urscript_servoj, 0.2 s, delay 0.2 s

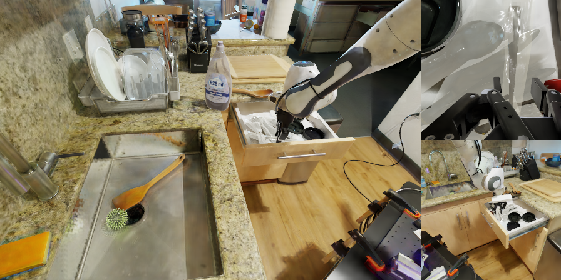R joints -6 43 2 -107 -2 151 -50, 622 -44 60, -1 1 -100, -72 69 1, 40. Camera 262 617 680, 58 -44 -68, -59 -81 2
servoj([-0.1096, 0.7539, 0.0392, -1.8743, -0.0386, 2.6272, -0.8772])
rq_move(139)

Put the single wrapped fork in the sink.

servoj([-0.1050, 0.7632, 0.0337, -1.8619, -0.0451, 2.6279, -0.8776])
rq_move(255)
